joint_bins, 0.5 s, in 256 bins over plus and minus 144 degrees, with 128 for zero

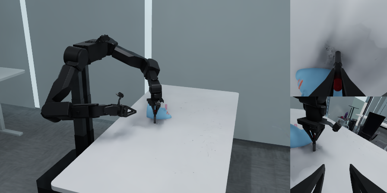R joints 6 39 0 -106 -25 34 10, 391 -239 155, 75 63 -20, 66 -71 25, 44. L joints 66 -7 -88 71 68 5 -80, 465 -43 77, 0 -2 -100, -87 -49 1, 12. Camera 977 -1675 814, -31 88 -34, 94 34 0

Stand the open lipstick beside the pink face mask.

128 128 128 128 128 128 128 116 128 128 128 128 128 128 128 18
